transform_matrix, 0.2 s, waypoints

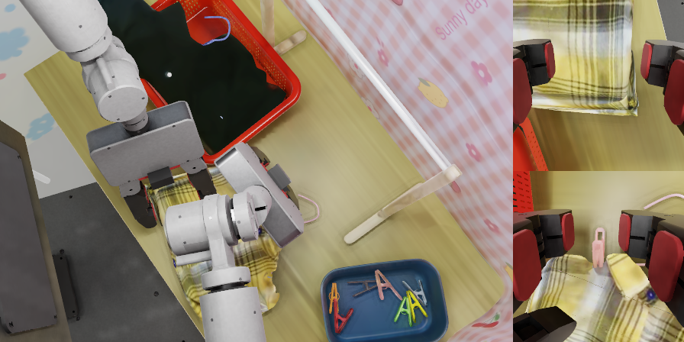R 445 53 72, 18 25 -95, 35 -92 -17, 62. L 244 52 65, 0 -35 -94, -100 0 0, 106. Camera 353 -145 1187, 6 19 -98, 96 -29 0
right matrix: 0.918 0.353 0.181 0.445 0.304 -0.919 0.251 0.053 0.255 -0.175 -0.951 0.072; gripper: 0.062
left matrix: 0.000 -1.000 0.002 0.244 -0.936 -0.001 -0.351 0.052 0.351 -0.002 -0.936 0.065; gripper: 0.106

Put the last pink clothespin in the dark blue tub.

right matrix: 0.918 0.353 0.181 0.445 0.304 -0.920 0.248 0.053 0.254 -0.173 -0.952 0.072
left matrix: 0.011 -1.000 0.014 0.244 -0.937 -0.015 -0.350 0.052 0.350 -0.009 -0.937 0.065
